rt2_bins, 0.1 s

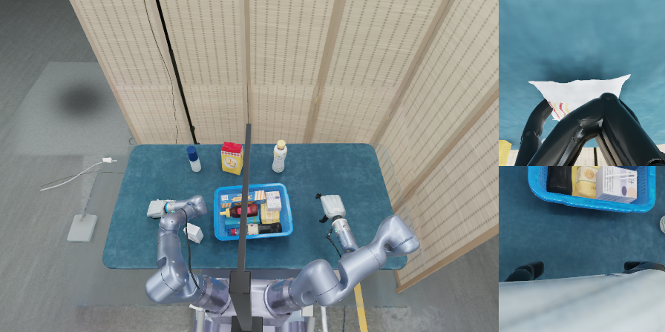R 369 -295 194, 20 44 -88, 95 12 28, 90, tips -17 76 135, -24 151 141, -29 79 91, -40 82 72, -55 80 61. L 430 438 19, 51 -5 -86, 10 99 1, 66, tips 18 84 129, 34 139 140, 32 78 86, 43 81 68, 57 78 58. Camera -175 -21 1325, 56 3 -83, 3 -100 -1

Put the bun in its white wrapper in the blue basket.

0 121 115 128 128 124 125 17 128 128 128 128 128 128 128 128 128 128 128 128 128 128 128 128 128 128 128 128 128 122 128 128 128 128 128 128 128 128 128 128 128 128 128 128 128
